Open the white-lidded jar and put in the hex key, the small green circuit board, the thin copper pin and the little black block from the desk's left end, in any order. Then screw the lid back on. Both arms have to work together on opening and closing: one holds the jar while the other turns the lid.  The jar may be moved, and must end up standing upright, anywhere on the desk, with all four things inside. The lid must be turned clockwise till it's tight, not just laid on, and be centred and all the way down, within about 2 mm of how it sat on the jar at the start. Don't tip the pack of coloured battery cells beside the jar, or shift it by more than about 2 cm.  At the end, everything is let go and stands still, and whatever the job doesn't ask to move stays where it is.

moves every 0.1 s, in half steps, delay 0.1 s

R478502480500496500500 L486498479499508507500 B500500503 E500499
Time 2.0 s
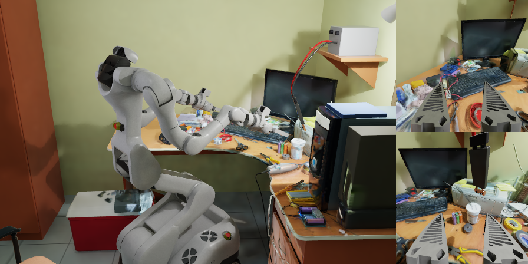C521 R613678712570544556562501421119e482656621 L538675806570541558563501423119e410656714 E500539

R454504461500492500500 L472498458496514515500
R444514448500492500500 L463498453495516519500
R461516462 L475500467497510513500
R458518462499494502500 L476496469499510512500
R448512456499492502500 L473496453498516516500
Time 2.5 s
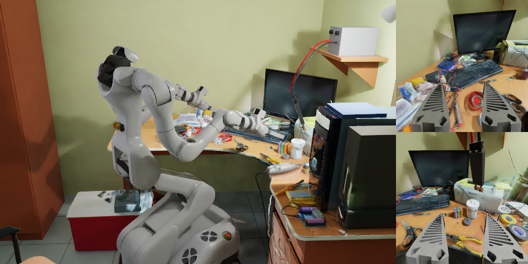C521 R603677704567543560566501425119e476661612 L532674796570551549554506416119e405654719 E500539

R444514445499492502500 L466494453495518519500
R459514465499494502500 L474494472497510513500
R460516463499494502500 L474494475501512508500
R470510476 L483498476498508509500
R465512467500494500500 L468502480498506519500e442408602
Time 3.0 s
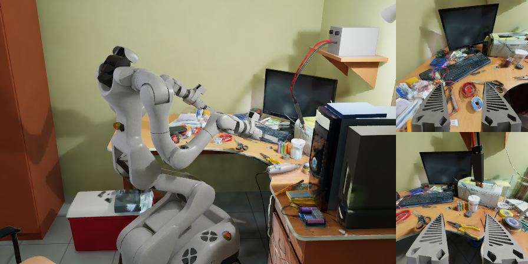C521 R593679694564543563570500429119e469665600 L527673785572558538542508409119e398647729 E500539

R451508459500492500500 L458496472497510523500e445380612
R462508465 L455496480498508522500e453394593
R458510467500494500500 L443494475499512524500e457390583
R449508458502490501500 L441490471499514524500e465388574
R443512450500490500500 L444486474501514524500e473392560
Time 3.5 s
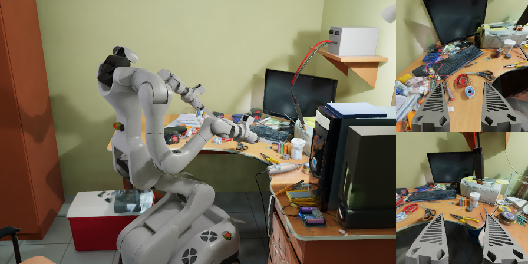C521 R583680685560543568575500433119e461666590 L521675773566570527530509405119e391630745 E500539

R458510467500494500500 L464482497504508514500
R458510467500494500500 L474480495501508511500
R449506458500492500500 L470492464496514515500
R440510450500490500500 L465488467499514517500
R456510468499494502500 L476488486501508511500e497432520
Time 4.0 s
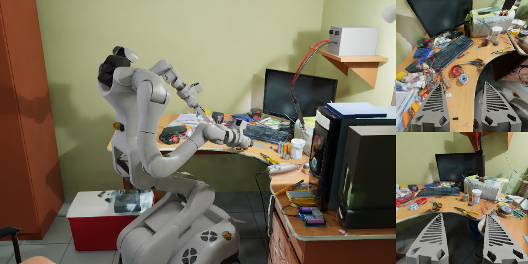C521 R571681675556542571579500438119e451664577 L512674764557580518516511402119e388612753 E500539

R458510467499494502500 L474484485501510511500e501432518
R448506459502492501500 L468482462498516516500
R445510454500490500500 L468478462499516517500
R455510467500492500500 L469476465499516517500
R466508476 L467476461499518517500
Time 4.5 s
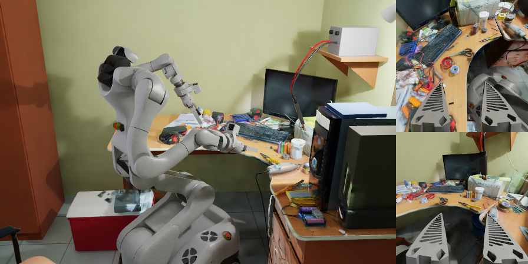C521 R560683666552542575582499443119e442660566 L503674752545589508501509400119e391595757 E500539

R475504483 L475470470500516513500
R487502490 L474468465500516513500e520410503
R495500496 L469474452499520517500
L486460466500516510500
L486472469499514512500
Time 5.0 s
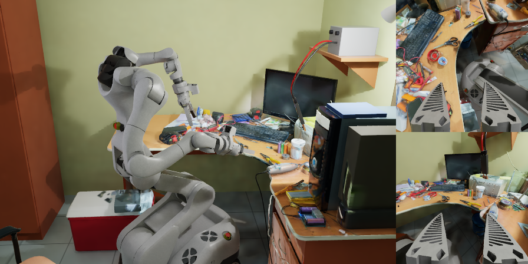C521 R558683663551542575583499444119e438658563 L494672741531595500485505401119e396576758 E500539

L485480470499512512500e526438490
L492476478499510507500
L496480482499508504500
L492492484501508506500
L493494492502506504500
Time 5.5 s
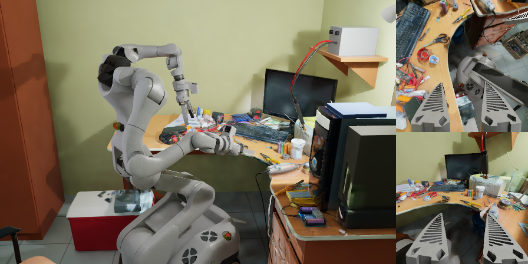C521 R557683663551542575583500444119e438658563 L489670733522597495476501403119e401565756 E500539

L495494493500504503500
L492496491499504504500e509470492
L492498491501504506500e510466490
L505486494502504501500
L500492490
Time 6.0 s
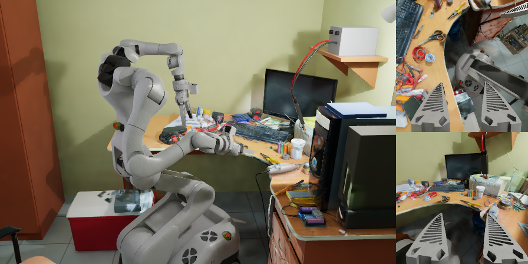C521 R557683663551542575583500444119e438658563 L488669731518598494472500404119e404560755 E500539

L497498495
Le503476492
Le503476492
L512488501
L506496499
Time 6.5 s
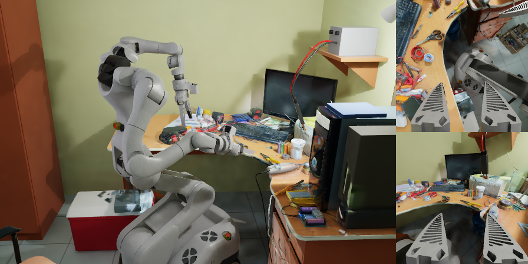C521 R557683663551542575583500444119e438658563 L487669731518598494472499404119e404557754 E500539

hold
hold
hold
hold
hold
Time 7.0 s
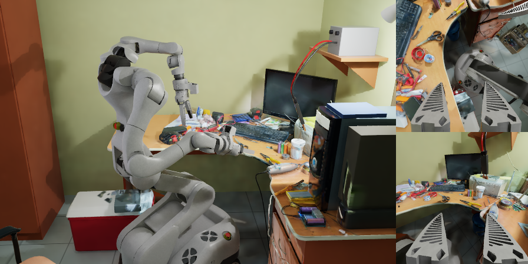C521 R557683663551542575583500444119e438658564 L487669730518598494472499404119e404557754 E500539

hold
B505500500
B510499500
B515499500
B519498500
B520498500
B521497500
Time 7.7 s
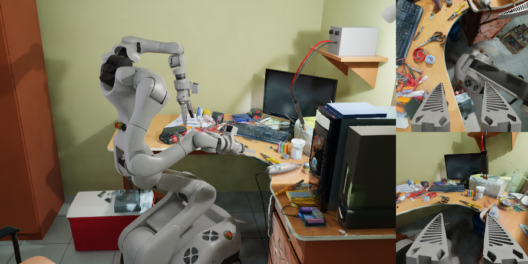C521 R560683665551542575583500444119e440658565 L490669733518598494472499404119e407556756 E500539

B521497500
B521496500
B521496500
B521496500
B521497500
